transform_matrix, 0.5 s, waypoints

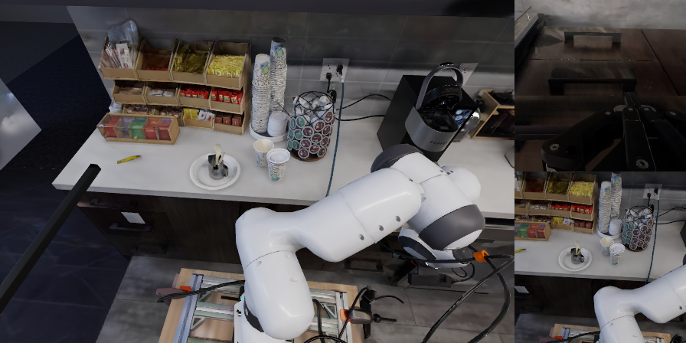R 297 -518 -145, 36 5 -93, -6 100 3, 0. Camera -204 2 852, 67 8 -74, 12 -99 0
matrix: -0.930 -0.056 0.363 0.297 -0.041 0.998 0.050 -0.518 -0.365 0.031 -0.930 -0.145; gripper: 0.000

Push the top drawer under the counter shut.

matrix: -0.960 -0.050 0.274 0.365 -0.050 0.999 0.007 -0.526 -0.274 -0.007 -0.962 -0.146
